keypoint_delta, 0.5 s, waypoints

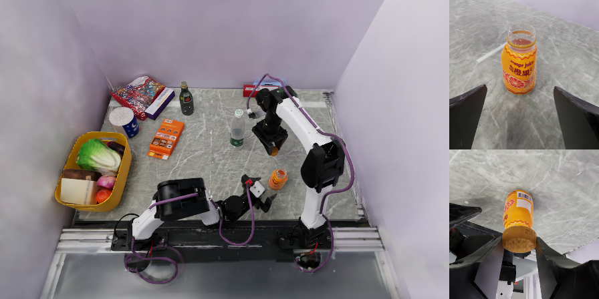R 202 793 497, 0 100 -2, 82 1 57, 39. L 182 878 377, 76 -2 65, 65 -2 -76, 86. Camera 960, 2 85 53, 100 -2 0

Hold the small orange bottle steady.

R509487498505500514485500497 L498513508505512493501505501
